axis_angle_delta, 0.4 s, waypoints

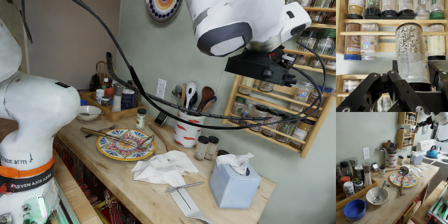R 575 -323 464, 89 5 -46, -7 100 -1, 46. Camera -80 -530 508, 69 62 -37, 71 -68 17

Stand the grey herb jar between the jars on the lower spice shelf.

position: 1.2 -0.3 1.5; rotation: 0.23 -0.58 0.78 3.0; gripper: 0.6
